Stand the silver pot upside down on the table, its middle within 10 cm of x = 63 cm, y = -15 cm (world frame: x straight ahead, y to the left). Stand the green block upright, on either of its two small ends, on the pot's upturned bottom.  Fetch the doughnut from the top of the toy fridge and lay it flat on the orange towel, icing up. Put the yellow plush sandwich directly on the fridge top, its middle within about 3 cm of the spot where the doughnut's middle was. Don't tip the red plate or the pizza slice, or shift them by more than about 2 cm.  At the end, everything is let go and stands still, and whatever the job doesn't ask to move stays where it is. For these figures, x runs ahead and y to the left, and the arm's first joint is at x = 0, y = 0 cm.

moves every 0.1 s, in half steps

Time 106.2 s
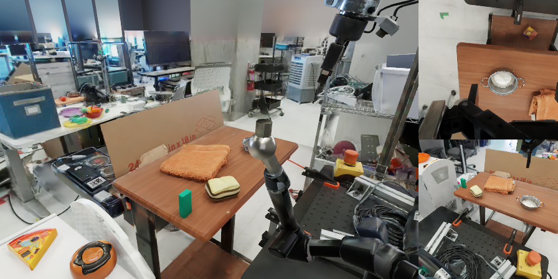C524 R584531420485597521446510416087e659434312

R495510509498510500470
R488518517498520502470
R476536535496538502473
R465552554494552501484
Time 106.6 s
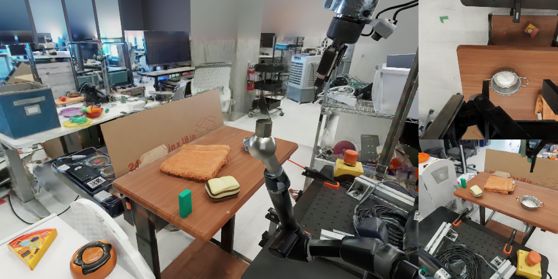C524 R583534421486597521438508422060e656433315

R457566572488566501494
R452576585486576500500
R449582593480580500500
R444586596478580499500
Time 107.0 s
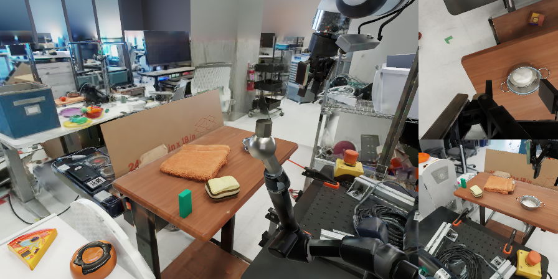C524 R577543429492598518414502449057e641427329

R442586598472580501500
R442586598470580502500
R444584596462576502500
R447582590456574501500
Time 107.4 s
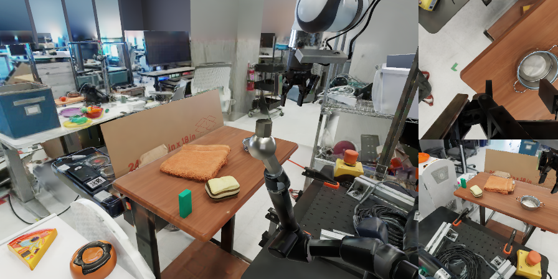C524 R570554439494600507402496481057e626427347

R448578584449570502500
R448574582447566504500
R448570579443560505500
R451566577439558509500
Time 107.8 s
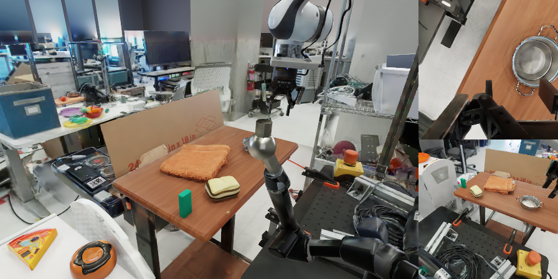C524 R563565449489598481402493519057e612437369

R451562573436552511500
R454560569438546513500
R457562561444538512500
R459566554452534511500
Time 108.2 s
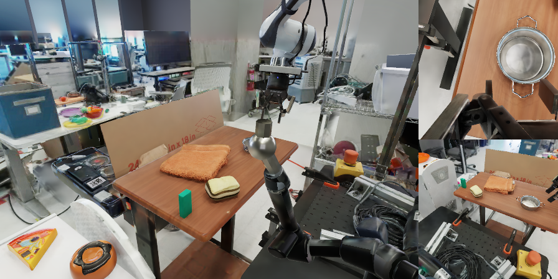C524 R559575456477588458410496543057e606451387

R465558540465524508500
R470548529477516505500
R476524519486510502500
R480504512490506503500
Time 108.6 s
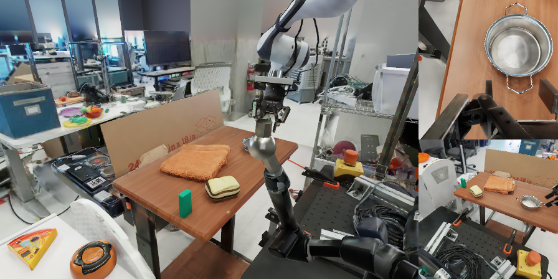C524 R557584460472583451413499549057e604461396

R483490508492504501500
R487484507494506501500
R491486505494506501500
R494488503494504501500
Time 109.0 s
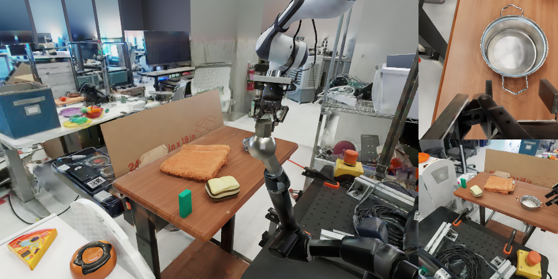C524 R556583460472582450413500549057e604463397

R496492504496504502500
R496496504
hold
hold
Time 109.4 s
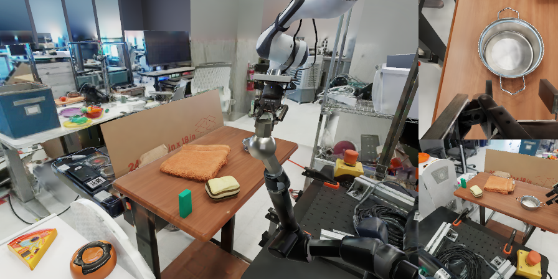C524 R555582461470581449414500551057e604463397

hold
hold
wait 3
R497504494491500505500
R489508487480500512500
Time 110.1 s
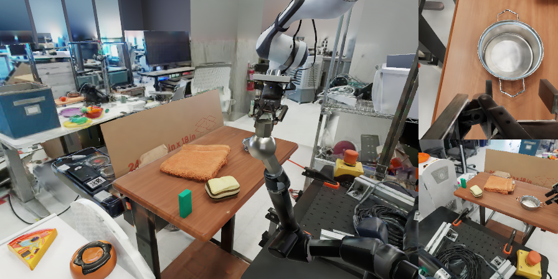C524 R554582460469579448414500551057e605464398

R489522489476500515500
R490536497474500517500
R493552509484500512500
R491560521497500510500
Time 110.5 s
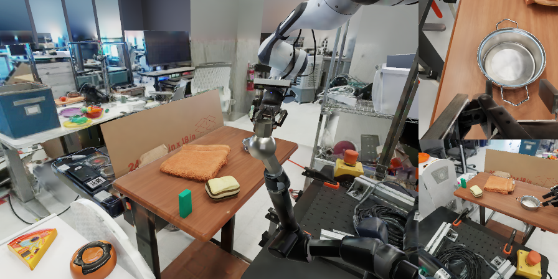C524 R553586458464571440415502553057e606471403

R492552519503498506500
R492540513508496503500
R496524504506494503500
R500512498504494502500
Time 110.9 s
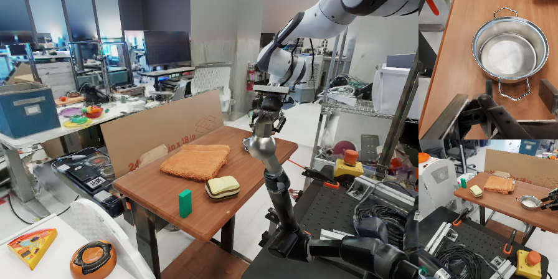C524 R553591459463570439415501553057e606476405

R502508498504494502500
R502506498504494502500
R502506500504494502500
R502506500504494502500
R504506500504494502460
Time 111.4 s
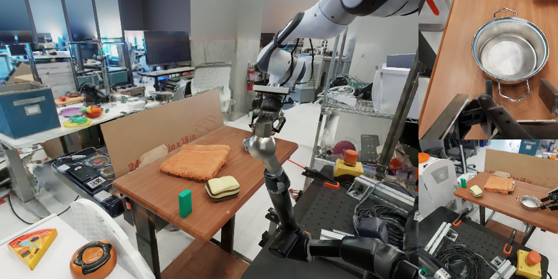C524 R552592459463570439415501552055e606476405

R504506500504496500460
R504506500502496500460
R504506500502498498460
R504504500502498498463
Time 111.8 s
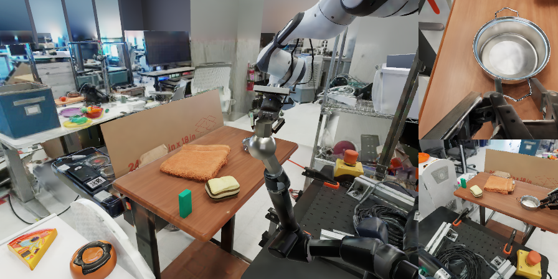C524 R552592459463570439414500551037e606476405

R504504500502498498463
R504504500502498498463
R504504500
R504506500
R504504500
R504504500
R504484500507500493490
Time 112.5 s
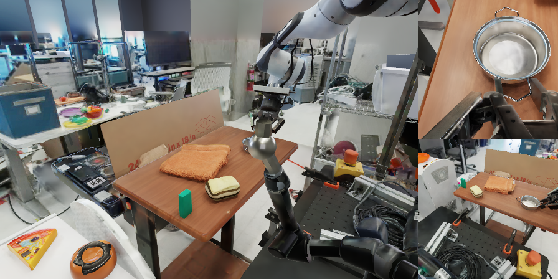C524 R552592459463570439414499550037e606476405

R504464502511502489490
R504428502522502484490
R502392498527506479490
R496368496536508472490
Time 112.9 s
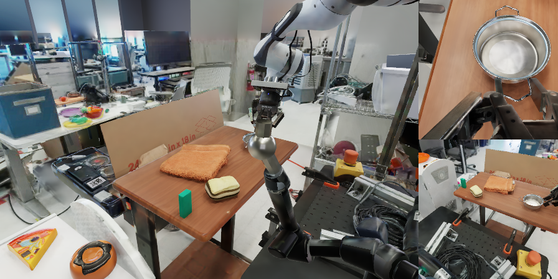C524 R553586463470580447413500548037e603469400

R493356493542512467490
R488376497549512463490
R484402500551514462490
R483430506553514460490
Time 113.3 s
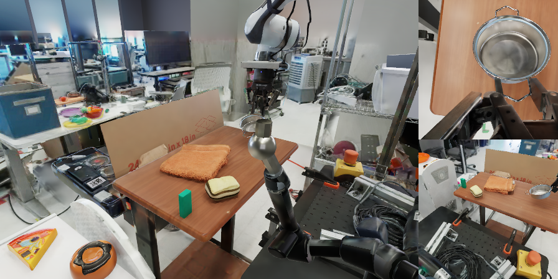C524 R550569468487595472413503550037e599454386

R482448514555516460490
R482456520555516460490
R483458524557516460490
R483460526557514462490
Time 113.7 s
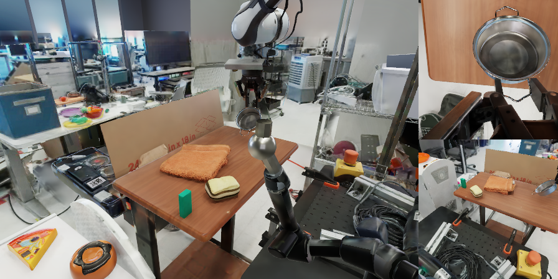C524 R545563474510599504416506554037e593449376

R485464528559514463490
R487472529559514463490
R488482531559516465490
R488496531561514465490
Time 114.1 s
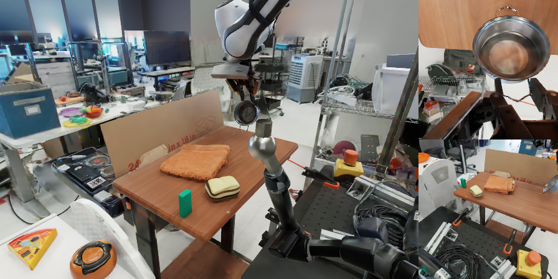C524 R542558478528591530418506557037e586449369

R490506535561514463490
R490514535561514463490
R490516537559512465490
R494512536554514466490
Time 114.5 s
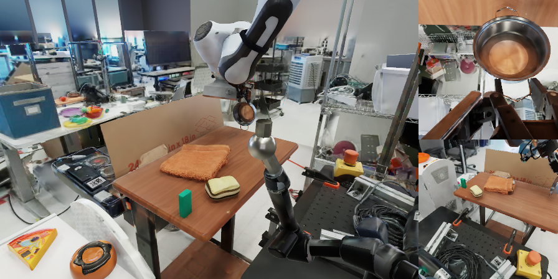C524 R540559482545571554420504560037e574456363

R498508534550514470490
R500502532543514475490
R503500529539512478490
R505498523530510483490
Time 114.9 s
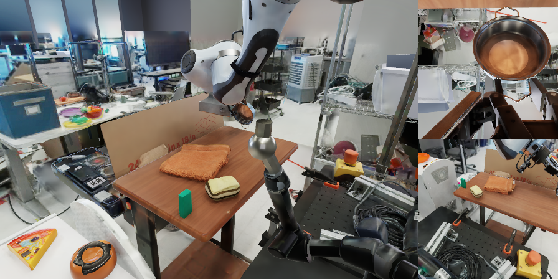C524 R537561485555549567422503562037e564468359

R508496519523510489490
R511494513517510494490
R513492510510510497490
R515492506508510499490
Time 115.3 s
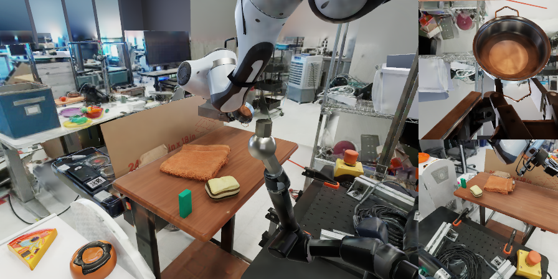C524 R537562487557542570422502562037e561473358

R516492502506510501490
R516494500506510501490
R516496498504510500490
R514500500504508500490
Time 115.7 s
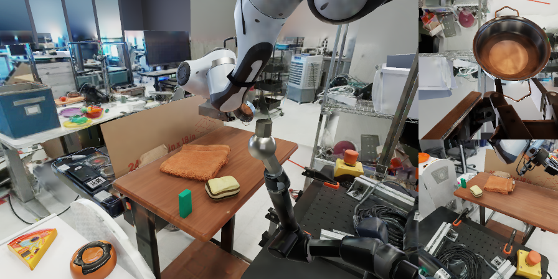C524 R538560487559541570423501564037e561474358

R508502499
R504504500
R502504500
R500504500
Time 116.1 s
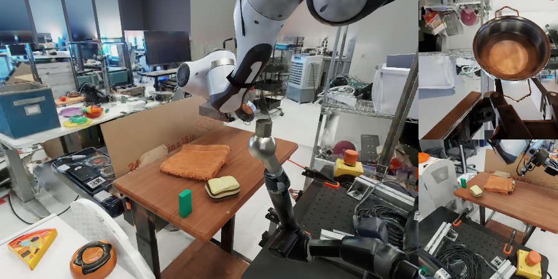C524 R539560487560540569425500566037e560474358

hold
hold
hold
hold
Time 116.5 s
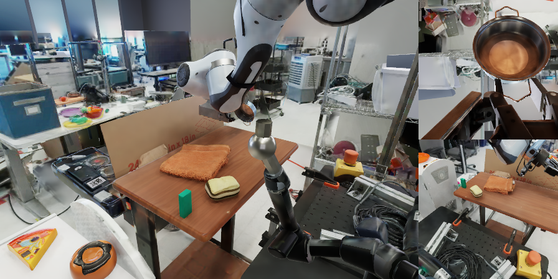C524 R539561487560540569425500566037e560474359

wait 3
R493508489
R484516480
R475524471
R472530466
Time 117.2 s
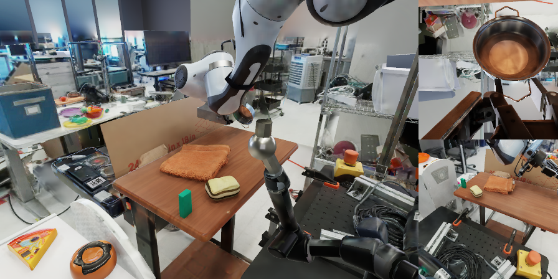C524 R537562485560541569424500566037e560475358

R470532464
R470532464
R468534462500502502490
R468536462
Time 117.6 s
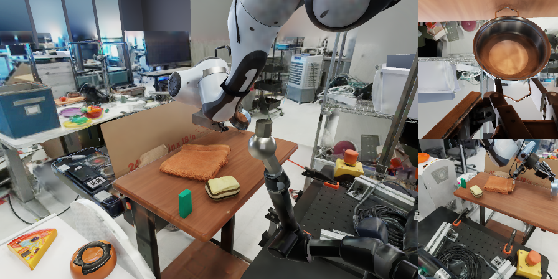C524 R532567480560541569424500565037e559477357

R466544460493502509490
R465556456486502514490
R463568455478502520490
R467576454473502523490
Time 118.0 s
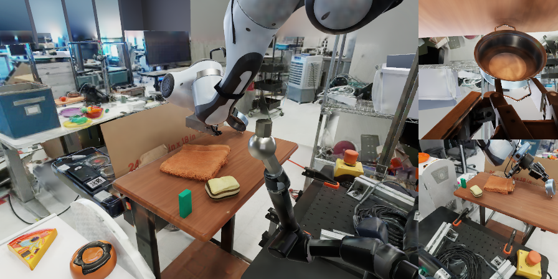C524 R527571474558546567425499566037e558478356

R471580458469500527490
R474580465464498528490
R481574472462498530490
R485566476462498530490
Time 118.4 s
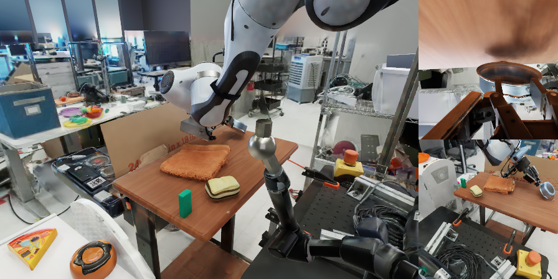C524 R522581470553560560426499567037e559477359

R487560476464496528490
R487558474464496528490
R489560473467496526490
R491560473469496525490
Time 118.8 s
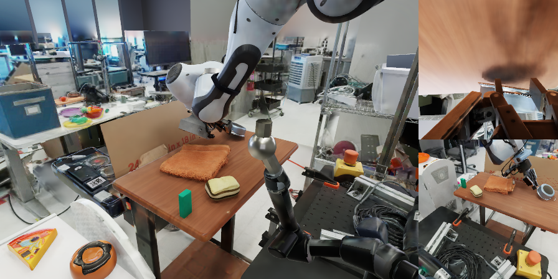C524 R520588469546573551426499567036e562476364

R495550475476496519490
R497542477480496516490
R499530478484496512490
R498524480489496509490
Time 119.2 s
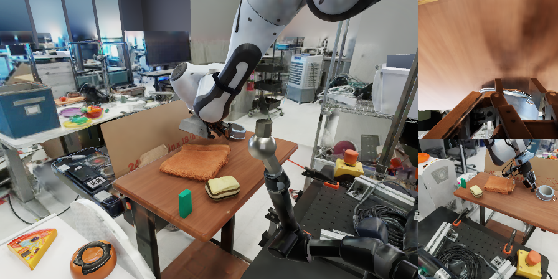C524 R520592468542578546426500567036e563476367

R500518480491496507522
R500518480491496507522
R500518480491496507522
R502514482491496507516
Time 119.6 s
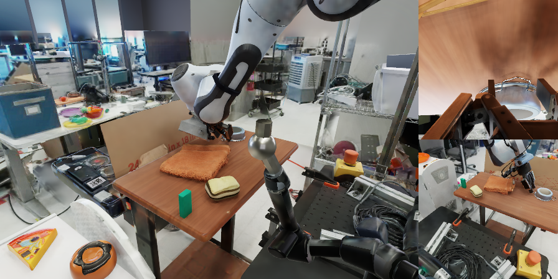C524 R519594467540580545426500567055e563476367

R503506488494496503506
R505498493
R502494496
R502496498
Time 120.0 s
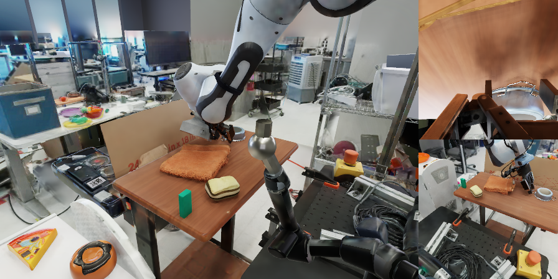C524 R520594466539581544425500566058e564475367

R500498500
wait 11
R500502504
hold
hold
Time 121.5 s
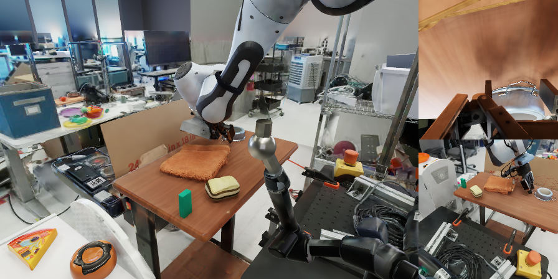C524 R520594465539581544425501566058e564474367

R500500504
R500498504
R498498504
R498498504
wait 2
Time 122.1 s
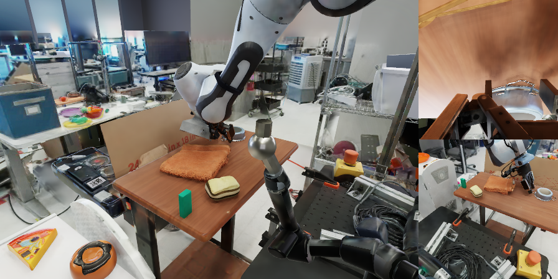C524 R520594466539581544425500566058e564474367

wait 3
R498478496
R497454494
R492414481498498500500
R490380465496494500500
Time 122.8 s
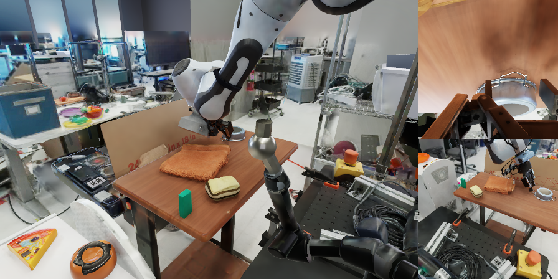C524 R517589466538580546424499565058e564472365

R483380419486476498509
R482394379476458497509
R486430343470442495507
R487456323466430494500
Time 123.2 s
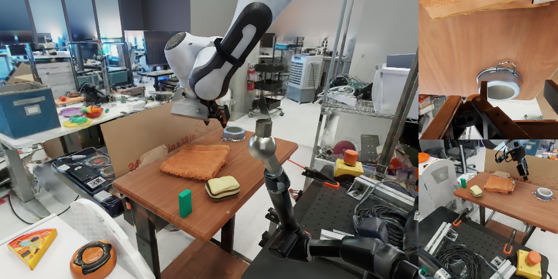C524 R510576453531584544413505550067e569460359

R487474319466424494500
R487480319466420496500
R487478323466420496500
R486474327466418498500
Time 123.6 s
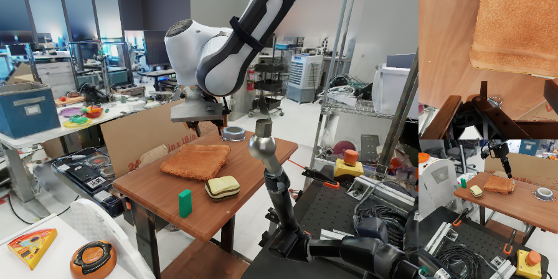C524 R504575427518591538402514513067e577449353

R484472329468418498500
R484474329466420498500
R482476331466420500500
R481476333466422500500
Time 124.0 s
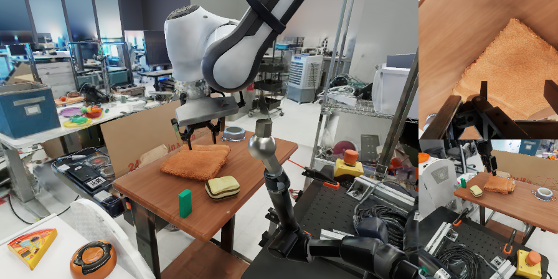C524 R498573402507596527405515471067e584443349

R481476337466422500500
R481476339468422500500
R480482347470424500500
R481488355472428501500
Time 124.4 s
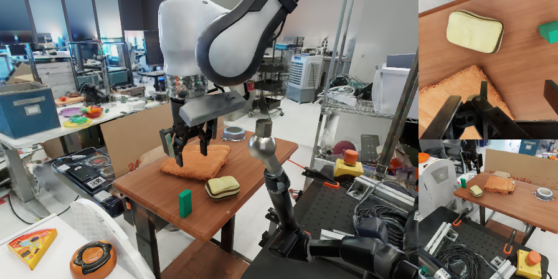C524 R492572377502599511423508436067e587440347

R486504380476438501500
R492518400480448500500
R499528437486464500500
R502536464492476501500
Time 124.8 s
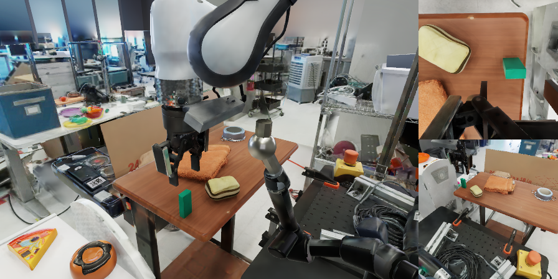C524 R490574362501600501441502419067e586441346

R502528486496486504500
R501516494498492504500
R500506496498494504500
R500498496498496504500
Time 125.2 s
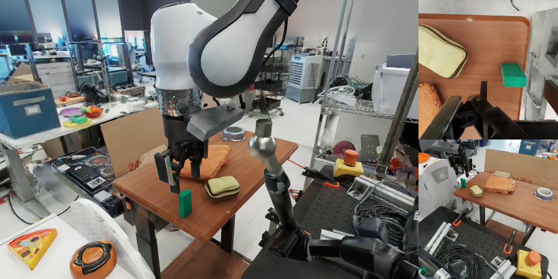C524 R490577361502600500443501418067e584442347

R498496496500496504500
R498496496500496504500
R500496496
R504498498
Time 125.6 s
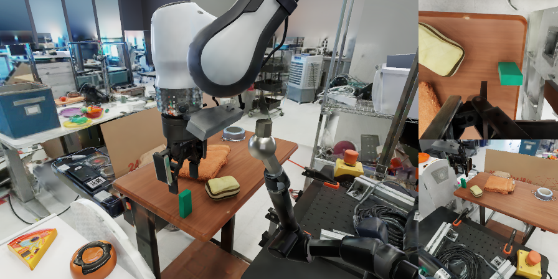C524 R490577361500600499444500417067e584442348

R506498501
R506498501
R506496501
R504494500
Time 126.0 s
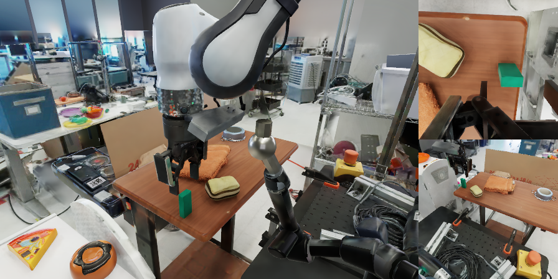C524 R490578360500600499445499417067e584442348

R504494502
R504494502
R502496502
hold
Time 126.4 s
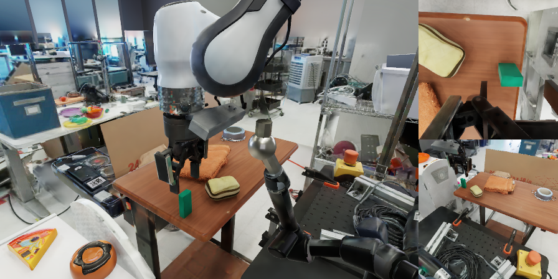C524 R490577360500600499445499417067e585441348

hold
hold
hold
R492516503502506502500
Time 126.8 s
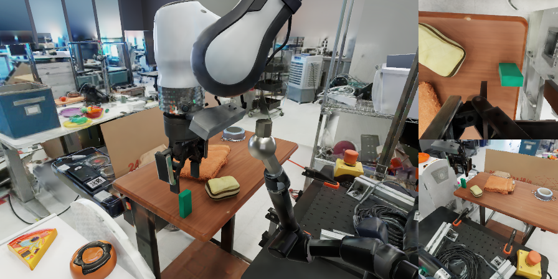C524 R490577361500600500445500416067e585441348

R483528506502510504500
R483546506502512504500
R485562506502510502500
R486564502502510502500
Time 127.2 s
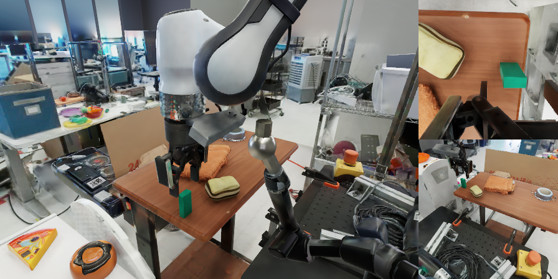C524 R490581361498600500443499418067e583443348

R486558498500508502500
R492542497500508498500
R500530496499508494500
R498518498500508496500
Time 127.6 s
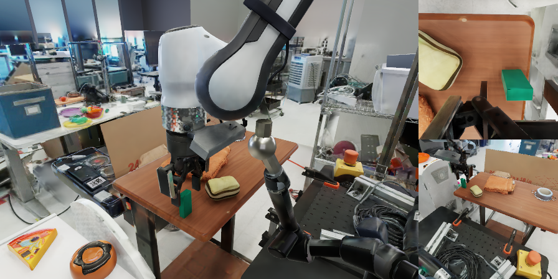C524 R490586361499600499442499418067e581445349

R494514499500508496500
R494512499500508498460
R494512499500506498460
R494512499500506498460
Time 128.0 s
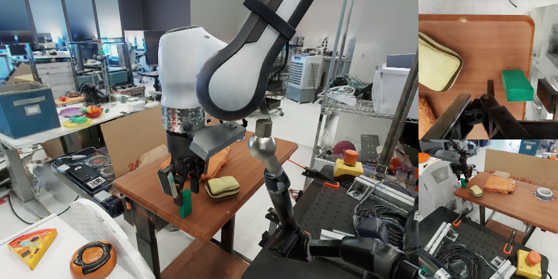C524 R491586361499600499441499419048e581445349

R494512499500506498460
R492510497500506498460
R492508497500504498467
R492506499500502498471
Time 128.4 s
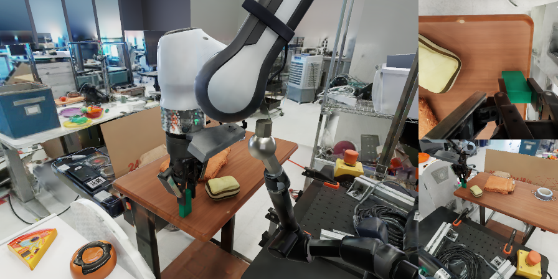C524 R490586361499600500440499420029e580445349

R496506500500500498471
R498506500498500498471
R500506500
R500506500
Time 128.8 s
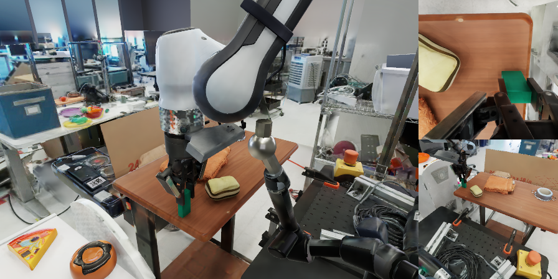C524 R490586361499600500439500420029e580446349

R500506500
R500506498
R502484498
R502462498
